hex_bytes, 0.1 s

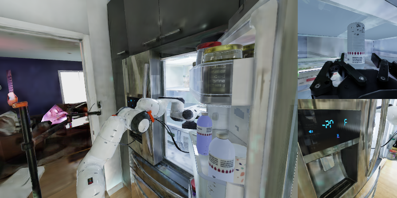R 375 350 1093, 37 33 87, -92 0 39, 76. Camera 661, -1 15 99, 100 4 0

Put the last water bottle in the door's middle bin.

7D080587E7797FE7C922E
